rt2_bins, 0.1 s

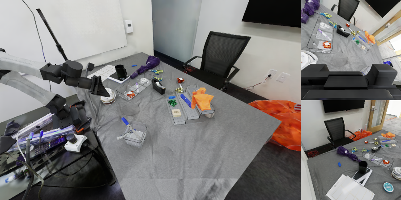R 263 -160 194, 81 -20 -55, 10 -88 47, 45. Camera 192 -728 610, 39 62 -67, 81 -58 -6

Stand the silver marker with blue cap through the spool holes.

0 127 121 128 122 128 132 101
